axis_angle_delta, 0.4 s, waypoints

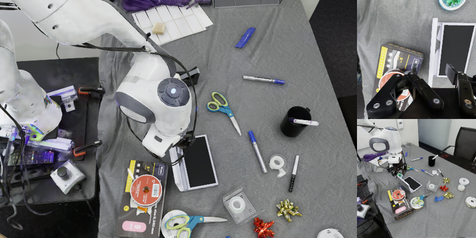R 449 -191 152, -5 1 -100, 99 10 -4, 60. Camera 448 -536 1046, 3 45 -89, 100 -7 0

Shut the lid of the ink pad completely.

position: 1.3 -0.3 -3.7; rotation: -0.43 0.89 0.16 2.5; gripper: 3.5
